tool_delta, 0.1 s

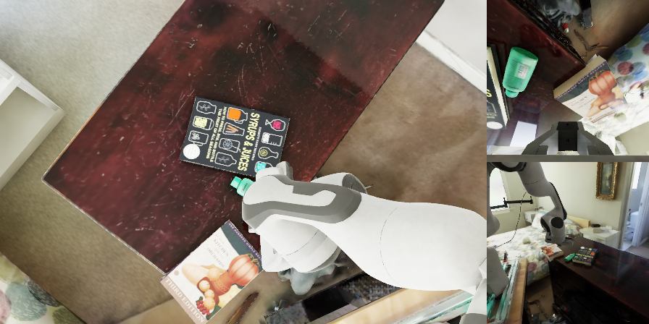R 23 1220 34, -59 79 -17, 6 -16 -99, 0. Camera 1340, 0 99 13, 100 0 0

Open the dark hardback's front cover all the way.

R492477515504517476500
